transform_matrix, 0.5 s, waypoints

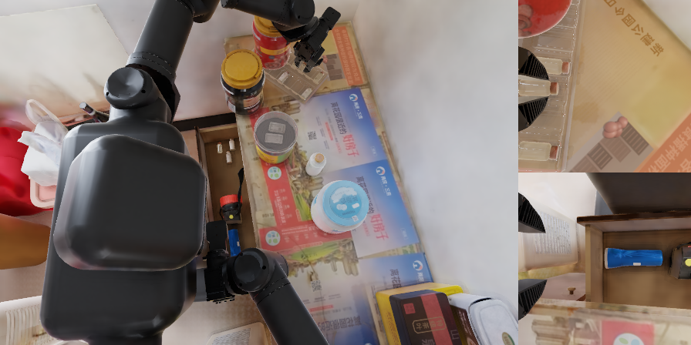R 130 -123 87, 1 -10 -99, 99 10 0, 49. L 413 585 34, 1 26 -96, 78 -61 -16, 17. Camera 208 -77 943, 2 29 -96, 100 -7 0
right matrix: -0.099 0.995 0.013 0.130 0.990 0.100 -0.101 -0.123 -0.102 0.002 -0.995 0.087; gripper: 0.049
left matrix: 0.627 0.779 0.007 0.413 0.750 -0.606 0.264 0.585 0.210 -0.160 -0.965 0.034; gripper: 0.017

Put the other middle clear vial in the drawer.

right matrix: -0.100 0.995 0.012 0.130 0.990 0.101 -0.101 -0.123 -0.101 0.002 -0.995 0.087; gripper: 0.050
left matrix: 0.626 0.780 0.011 0.414 0.751 -0.606 0.262 0.586 0.211 -0.156 -0.965 0.065; gripper: 0.008
